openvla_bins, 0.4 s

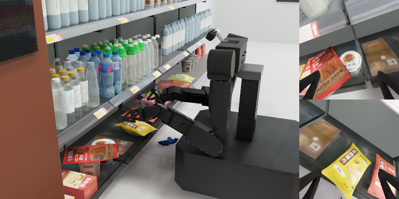R -4 32 2020, -84 42 34, -4 -68 74, 99. L -102 95 1713, -87 25 43, 44 1 90, 99. Camera 950, 0 -94 -34

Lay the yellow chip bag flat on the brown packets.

127 181 105 169 113 94 253 128 128 128 128 128 128 253
